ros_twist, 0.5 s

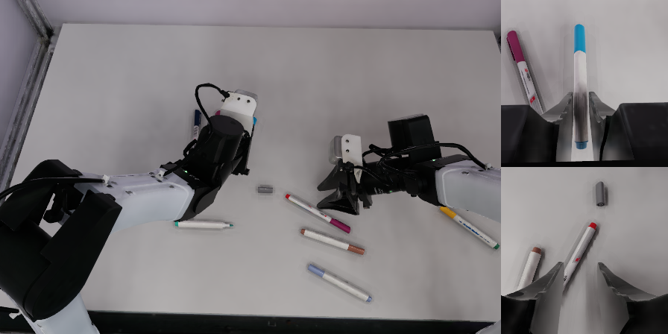R 297 -89 60, 4 90 -44, 100 -4 -1, 31. L 402 72 55, 81 -28 -51, -32 -95 1, 12. Camera -21 40 780, 46 1 -89, 3 -100 0

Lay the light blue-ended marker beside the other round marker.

right_twist: {linear: {x: -0.001, y: 0.000, z: 0.001}, angular: {x: 0.00, y: 0.00, z: 0.00}}
right_gripper: {position: 0.032}
left_twist: {linear: {x: 0.005, y: 0.000, z: -0.039}, angular: {x: 0.02, y: 0.00, z: 0.32}}
left_gripper: {position: 0.000}
